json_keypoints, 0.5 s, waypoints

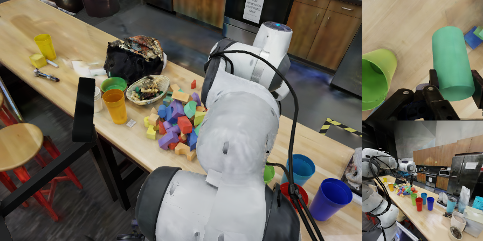R 413 62 232, -6 8 -100, 85 52 -1, 36. Camera -196 -18 871, 61 31 -73, 44 -90 -1
{"arm": {"points": [420.7, 52.7, 351.6, 389.4, 47.1, 232.5, 437.1, 76.4, 231.8]}}

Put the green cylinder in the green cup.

{"arm": {"points": [347.4, 38.5, 364.5, 357.9, -0.5, 251.0, 375.2, 9.5, 250.9]}}
